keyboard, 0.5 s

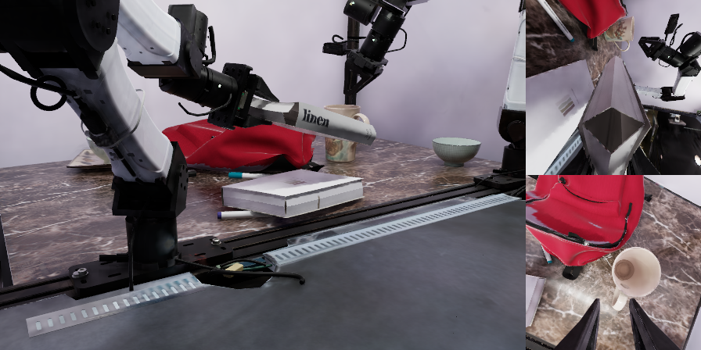R 212 83 1130, -38 87 31, 53 -6 85, 39. L 8 93 797, 75 35 56, 30 -93 18, 36. Camera 269, 0 25 97, 100 1 0

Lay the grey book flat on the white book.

R> a1 L> a11 s8 x3
